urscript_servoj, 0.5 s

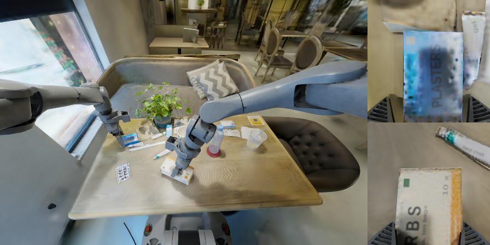R joints 34 -28 -112 -112 110 -47 -30, 353 57 59, 5 27 -96, 90 -42 -7, 78. L joints -30 47 113 -58 -28 27 -57, 563 416 31, 0 0 -100, -92 -38 0, 93. Base. Camera 58 23 685, 71 0 -70, -1 -100 0
servoj([0.5908, -0.4855, -1.9555, -1.9503, 1.9179, -0.8194, -0.5199]) # right
rq_move(88) # right
servoj([-0.5286, 0.8255, 1.9710, -1.0116, -0.4858, 0.4776, -0.9876]) # left
rq_move(57) # left
set_base([0.000, 0.000, 0.0000])

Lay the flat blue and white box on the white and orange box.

servoj([0.5579, -0.4831, -1.9525, -1.9293, 1.8840, -0.8211, -0.5111]) # right
rq_move(95) # right
servoj([-0.5131, 0.8121, 1.9675, -0.9840, -0.4876, 0.4638, -0.9850]) # left
rq_move(53) # left
set_base([0.000, 0.000, 0.0004])
